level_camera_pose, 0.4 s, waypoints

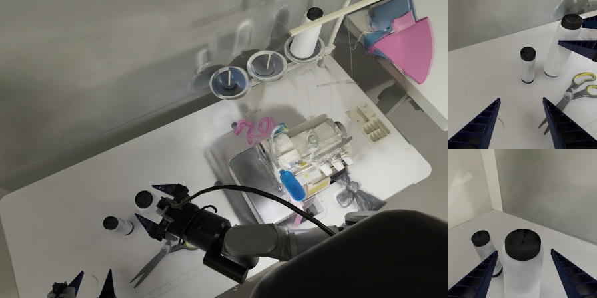R -202 777 182, -88 21 43, 44 0 90, 81. L -304 773 6, -5 54 84, 100 0 6, 65. Camera 924, 0 92 39, 100 0 0
R450694296412521543544500590081 L424693251495554584600500506065

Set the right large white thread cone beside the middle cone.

R465660302417522551553500585082 L424693251495554584600500506066
